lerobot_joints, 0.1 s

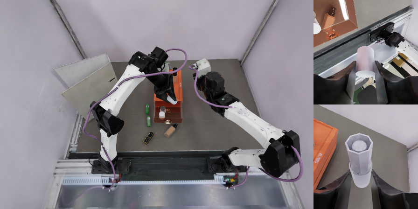R joints 28 71 55 1 23 -17, 389 -183 268, 96 8 -27, 18 -92 36, 30. L joints -39 114 130 -86 28 -38, 250 -18 284, -6 -55 -83, -7 -83 56, 29. Camera -155 30 924, 51 3 -86, -1 -100 -4
{"right_j1.pos": 28.4, "right_j2.pos": 71.1, "right_j3.pos": 55.0, "right_j4.pos": 0.6, "right_j5.pos": 23.4, "right_j6.pos": -16.6, "right_grip.pos": 35, "left_j1.pos": -38.8, "left_j2.pos": 113.8, "left_j3.pos": 130.1, "left_j4.pos": -85.8, "left_j5.pos": 27.8, "left_j6.pos": -38.5, "left_grip.pos": 34}

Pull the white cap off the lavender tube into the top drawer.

{"right_j1.pos": 25.7, "right_j2.pos": 77.9, "right_j3.pos": 53.5, "right_j4.pos": 15.0, "right_j5.pos": 14.7, "right_j6.pos": -7.0, "right_grip.pos": 0, "left_j1.pos": -43.3, "left_j2.pos": 116.6, "left_j3.pos": 130.7, "left_j4.pos": -85.6, "left_j5.pos": 13.8, "left_j6.pos": -42.0, "left_grip.pos": 0}
